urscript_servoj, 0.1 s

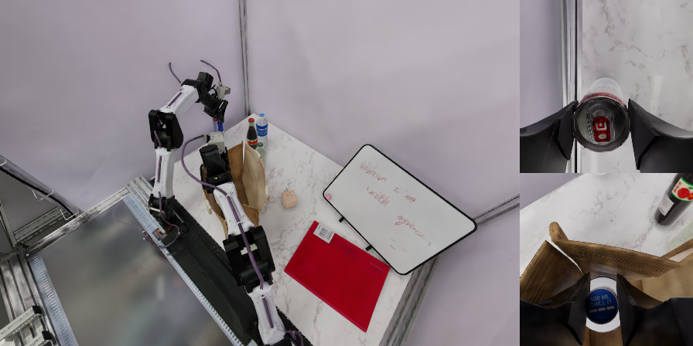R joints 66 126 112 -11 14 6, 283 259 197, 56 71 -42, 79 -62 0, 27. L joints 27 132 131 -58 14 19, 492 527 152, 55 1 -83, 7 -100 3, 53. Camera -2 -240 858, 43 41 -80, 69 -72 0
servoj([1.1466, 2.2063, 1.9519, -0.1991, 0.2517, 0.0961]) # right
rq_move(175) # right
servoj([0.4784, 2.2983, 2.2917, -1.0194, 0.2430, 0.3332]) # left
rq_move(96) # left

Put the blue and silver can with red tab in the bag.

rq_move(255) # right
servoj([0.4796, 2.2583, 2.3356, -1.0209, 0.2516, 0.3395]) # left
rq_move(218) # left
